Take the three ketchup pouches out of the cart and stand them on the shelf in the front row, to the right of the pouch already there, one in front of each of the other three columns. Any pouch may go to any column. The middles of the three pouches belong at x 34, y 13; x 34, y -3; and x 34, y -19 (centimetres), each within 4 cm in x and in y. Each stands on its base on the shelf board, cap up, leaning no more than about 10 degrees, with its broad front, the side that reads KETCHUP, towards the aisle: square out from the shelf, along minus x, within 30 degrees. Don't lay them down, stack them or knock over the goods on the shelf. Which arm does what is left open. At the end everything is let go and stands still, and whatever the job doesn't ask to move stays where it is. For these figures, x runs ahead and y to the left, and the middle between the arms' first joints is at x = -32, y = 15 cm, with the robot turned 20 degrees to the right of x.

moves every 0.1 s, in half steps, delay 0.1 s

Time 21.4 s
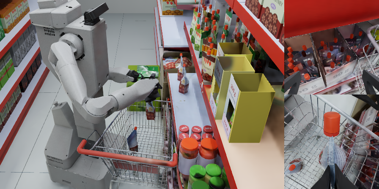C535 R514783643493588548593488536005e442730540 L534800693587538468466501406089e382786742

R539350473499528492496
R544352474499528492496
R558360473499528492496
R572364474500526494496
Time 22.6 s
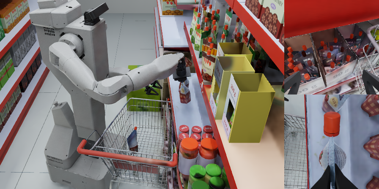C535 R564740627519589542598481497005e462708548 L534800693587538468466501406089e382786742

R519534510
R511524507
R510512503
R510516503
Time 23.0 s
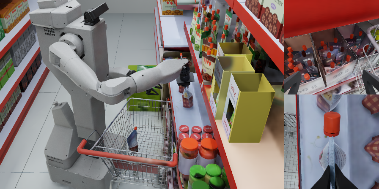C535 R568747628518588543598481498005e465711552 L534800693587538468466501406089e382786742

R504512505
R502506506
R499506504
R499506504
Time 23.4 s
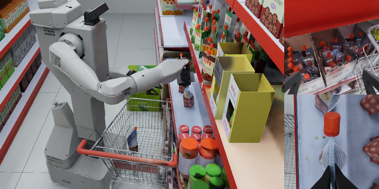C535 R569747628519588544598480498005e465711552 L534800693587538468466501406089e382786742

R499504504
R499504504
R499504504
R499504503
R498504501
R498504501
R498504501
R498500501501500502540
R498498501501500502540
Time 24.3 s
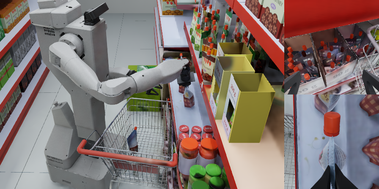C535 R570748629519588544598480498009e465711552 L534800693587538468466501406089e382786742

R497498499499500503540
R499492496498500501540
R499490496500500500530
R499490496501500502515
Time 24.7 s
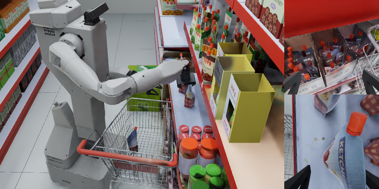C535 R570749629519588544598480498069e465712553 L534800693587538468466501406089e382786742

R498490494
R499490496
R499494496
R499496496
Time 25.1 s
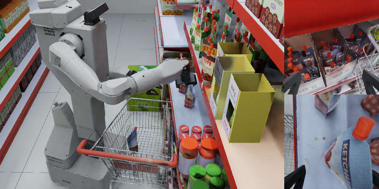C535 R569749629518588544598480498077e465712553 L534800693587538468466501406089e382786742

R499496498
hold
hold
R499480498
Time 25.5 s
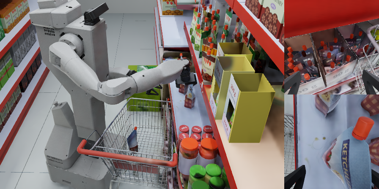C535 R569749629518588544598481498077e465711552 L534800693587538468466501406089e382786742

R499462498
R502436495
R504420492
R487430488
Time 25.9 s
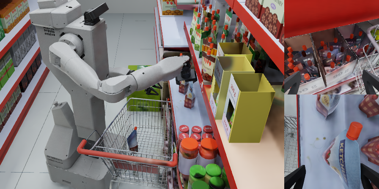C535 R569741628517588544598482498077e466708552 L534800693587538468466501406089e382786742

R470448487
R430478483502500499500
R403504478504500501500
R384536472504502505500
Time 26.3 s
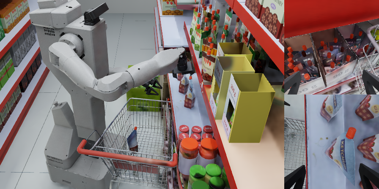C535 R560730627519587545598479499077e461704546 L534800693587538468466501406089e382786742

R383560465503506508500
R389584468500508513500
R392596471499510515500
R399604473497512516500
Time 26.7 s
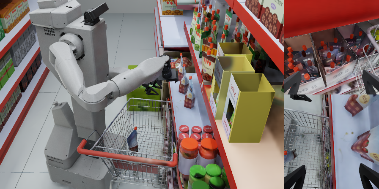C535 R538741622516588545599485495077e444710534 L534800693587538468466501406089e382786742

R400608476495512517500
R405614477492514520500e432522471
R408614475490514520500e441516477
R413610478488514519500
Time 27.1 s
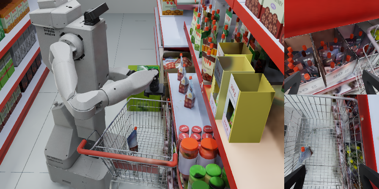C535 R519763618508591540599498486077e431717528 L534800693587538468466501406089e382786742

R420604480486514515500
R419614480485512518500
R415622484486512520500
R424622485485512516500
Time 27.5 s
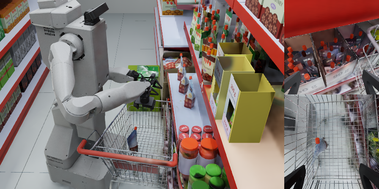C535 R505781614501595532597507478077e423721526 L534800693587538468466501406089e382786742

R428624488486510515500e478532504
R440616492490506512500e484534508
R450606497493504509500
R476580498495502504500
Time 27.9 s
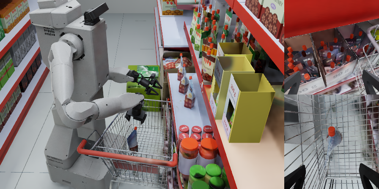C535 R490808611492597523594515470077e418728527 L534800693587538468466501406089e382786742

R480560505
R493530505
R501510502
hold
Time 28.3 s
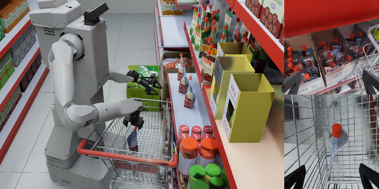C535 R486818611490597521594517470077e417733529 L534800693587538468466501406089e382786742

hold
R501514502e505502502
R498544507499496498500e517502507
R491578510500492500500e532502512
R489594510500490500500e542500517
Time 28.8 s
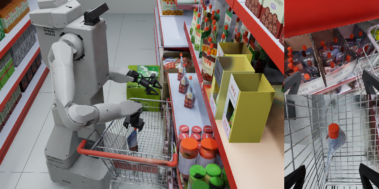C535 R486824611491597520595515471077e419733529 L534800693587538468466501406089e382786742

R493584505500492500500e541498515
R500552500e531496510
R513516500e515496505
R511498500
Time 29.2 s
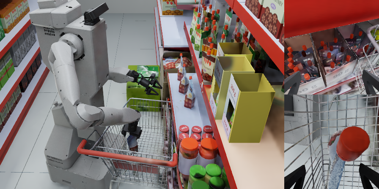C535 R483839612489597520596516475077e425733532 L534800693587538468466501406089e382786742

hold
hold
hold
R500502500500500500460
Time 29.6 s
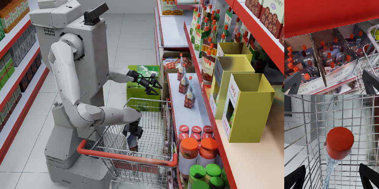C535 R484838612490597520596515475077e425733532 L534800693587538468466501406089e382786742

R500502500500500500460
R501500502500500500460
R499500503500500500460
R500500500499500498474
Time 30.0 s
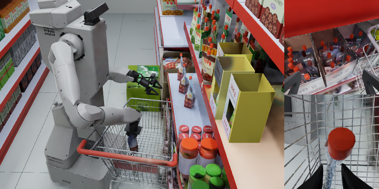C535 R485838612490598520596515475018e426733532 L534800693587538468466501406089e382786742

R498500501500500500491
R494502500501500502495
R494502500501500502495
R494502502501500502495
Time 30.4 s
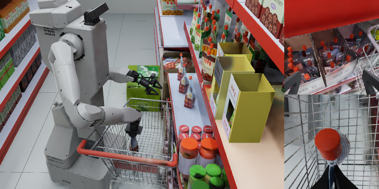C535 R486838611492598519596513475005e426732532 L534800693587538468466501406089e382786742

R494502502
R496502501
R496502499
R494500502
R494500502
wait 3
R501486497
R504470494
R517436488
R536410476498500494496e472482480
R569372467497500486496e470472477
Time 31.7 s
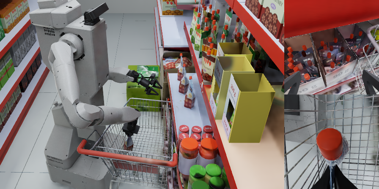C535 R480833612484596521595521476005e424730530 L534800693587538468466501406089e382786742

R567364463497502486496
R552364462497498491496
R563354469496496484496
R586348467493494475496e498450484
